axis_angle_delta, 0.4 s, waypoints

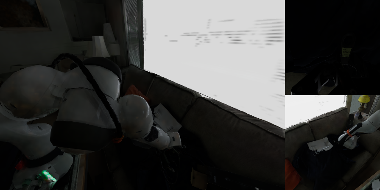R 629 -49 332, 59 19 -79, -30 95 0, 32. Camera 282 -447 969, 29 84 -46, 94 -34 -2

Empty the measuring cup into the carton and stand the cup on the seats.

position: 0.6 -0.3 -0.6; rotation: -0.60 -0.29 -0.74 1.0; gripper: 3.3
